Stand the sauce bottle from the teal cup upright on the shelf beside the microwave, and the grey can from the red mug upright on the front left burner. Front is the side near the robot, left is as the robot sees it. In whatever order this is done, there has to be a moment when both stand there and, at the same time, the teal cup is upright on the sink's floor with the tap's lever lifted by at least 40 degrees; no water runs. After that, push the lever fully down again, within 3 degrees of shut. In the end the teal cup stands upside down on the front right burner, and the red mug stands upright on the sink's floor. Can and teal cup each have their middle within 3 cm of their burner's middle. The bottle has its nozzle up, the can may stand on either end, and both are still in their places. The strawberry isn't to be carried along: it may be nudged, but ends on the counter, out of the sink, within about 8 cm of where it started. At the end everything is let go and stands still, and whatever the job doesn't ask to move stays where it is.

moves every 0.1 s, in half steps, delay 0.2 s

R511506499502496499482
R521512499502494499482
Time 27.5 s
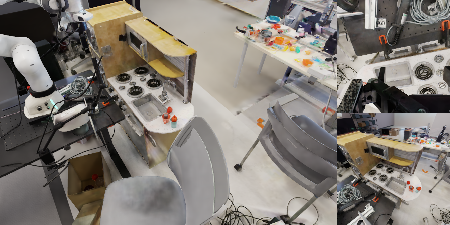C546 R382666530504599490464511593088e278581473

R544524499503486496482
R564536496504480494500
R587548492501472493500
R598556491501470493500
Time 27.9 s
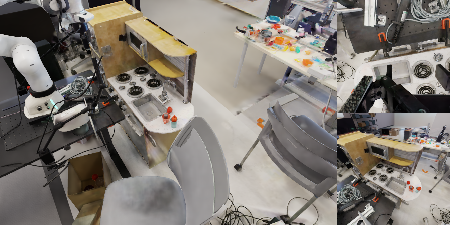C546 R385667531506599492461510591069e280579474

R605560492497468495500
R607562493496466495500
R609562492493466494500
R612560493492464493500
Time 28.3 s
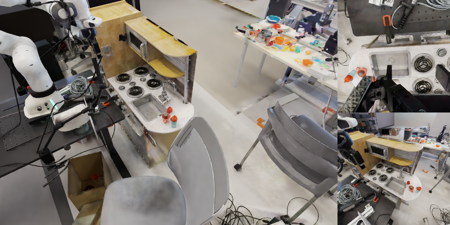C546 R398676529512599494448512585069e290574479

R616558493489462492500
R620560492487460491500
R622566486481458489500
R624572485479456488500
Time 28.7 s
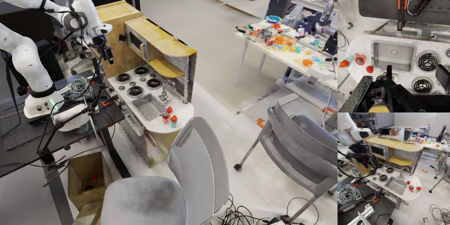C546 R412685528518598493434518573069e306568486

R626578480474452488500
R627584479472450487500
R628590477465446488500
R630596476463446487500
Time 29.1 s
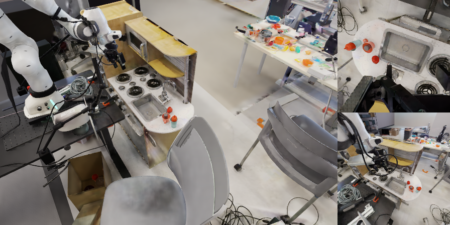C546 R428695525528595486421531553069e324567494

R630600476458446487500
R630604476454446487500
R632608470448446489500
R633610468444446489500
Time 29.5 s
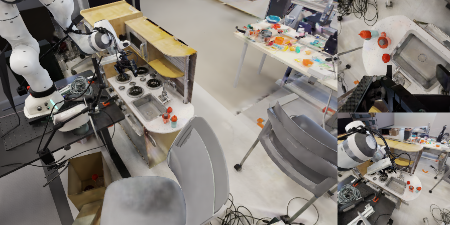C546 R444708519540588475413546520069e346572500

R633612463437448488500
R631610464432448488500
R630610465429450490500
R630610465425450491500
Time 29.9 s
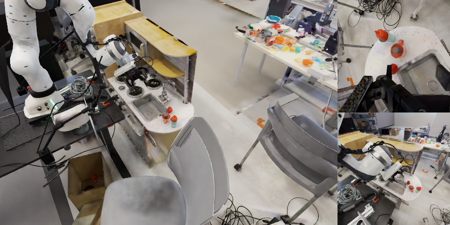C546 R458722512551578464414549485069e364581506

R629610463421454493500
R628610461416456496500
R623606461415460498500
R622604464416464500500
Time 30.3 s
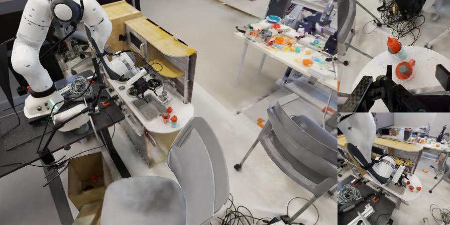C546 R473738505563561451423539449069e380599515

R606586472429472500500
R594570480441478502500
R574544487456484501500
R558524492467490500500
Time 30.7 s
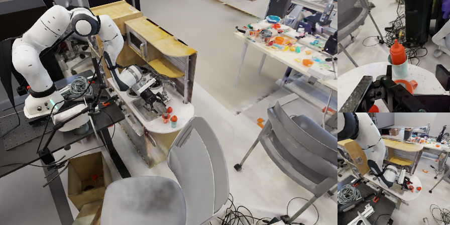C546 R488755498571539441433511426069e391622524

R539504497478494500500
R526494499486498498500
R515488499490500498500
R511486499493500499500
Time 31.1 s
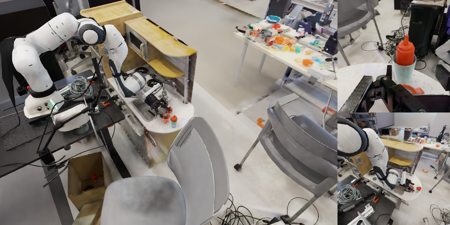C546 R494760497573533441437502423069e393633526

R506488499495502498500
R506490499
R505492502
R504494503
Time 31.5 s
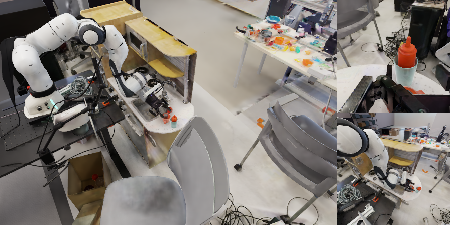C546 R495759497573532440436501423069e393633526

R502500499
hold
R500504496
hold
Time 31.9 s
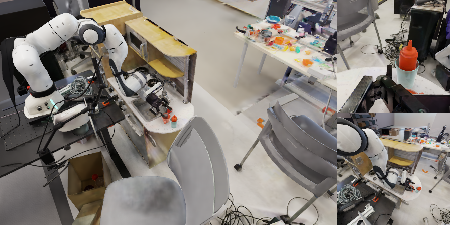C546 R495758498573531439436500423069e393634527

hold
hold
hold
hold
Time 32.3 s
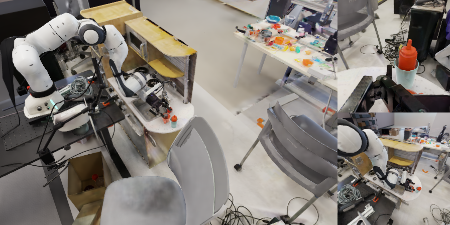C546 R496758497573530439436500423069e393635527

R517502494
R536502487
R549508477
R555516467
R550524465
R544528468
R539528475
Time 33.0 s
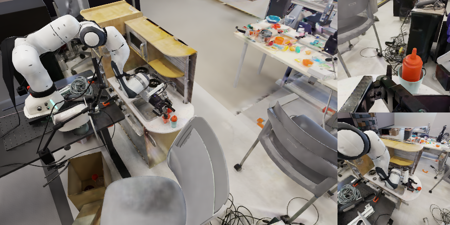C546 R502758493573529438435500424069e394637525

R534524484
R528520489
R522516494
R507512497
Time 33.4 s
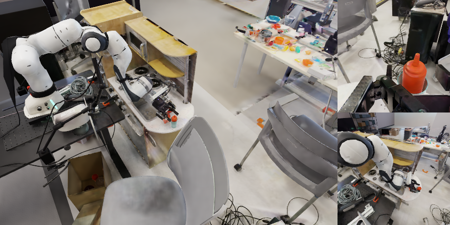C546 R507760490573529438435500424069e396642522

R494510501
R492508502
R494506501
R494504501
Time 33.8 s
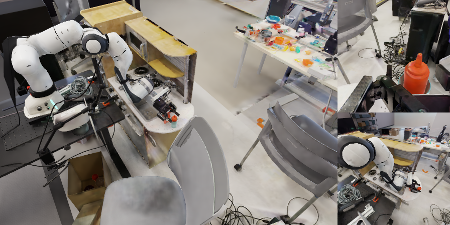C546 R507761489573529438435500424069e396643521

R495504503
R494502501
R496500500
R496496500
